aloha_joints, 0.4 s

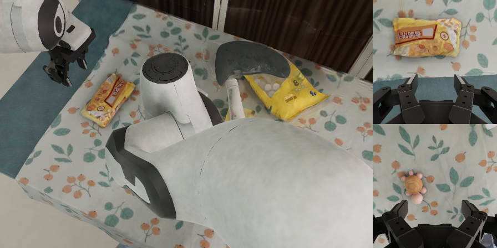R joints 25 15 16 -128 -7 142 11, 413 111 124, 1 0 -100, -17 -98 0, 85. L joints 10 20 12 -122 -8 140 76, 530 456 112, -1 -3 -100, -100 7 1, 58. Camera 123 -48 865, 45 19 -87, 40 -92 0
[0.170, 0.343, 0.210, -2.133, -0.140, 2.449, 1.333, 0.68, 0.441, 0.266, 0.275, -2.226, -0.128, 2.483, 0.199, 1.00]

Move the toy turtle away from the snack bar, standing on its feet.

[0.206, 0.468, 0.189, -2.006, -0.174, 2.440, 1.387, 0.68, 0.484, 0.513, 0.284, -2.007, -0.226, 2.485, 0.060, 1.00]
